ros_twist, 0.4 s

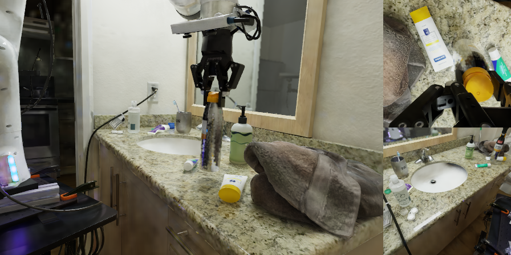R 501 295 197, 0 0 -100, -100 3 0, 39. Camera 813 -222 220, -58 80 -14, 80 59 4

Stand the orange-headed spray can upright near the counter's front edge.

twist: {linear: {x: -0.192, y: 0.023, z: 0.071}, angular: {x: 0.00, y: -0.01, z: -0.84}}
gripper: {position: 0.000}
